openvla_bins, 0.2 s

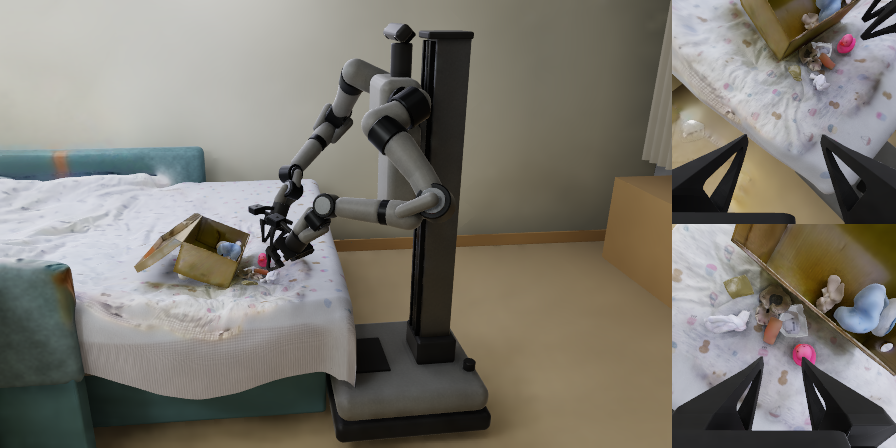R -223 57 1964, -34 94 5, -62 -26 74, 46. L -156 110 1682, -47 61 64, 64 -27 72, 89. Base. Camera 1047, 0 -94 -34

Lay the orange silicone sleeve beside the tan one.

110 127 110 149 144 118 112 130 133 129 128 128 125 253 128 128 128
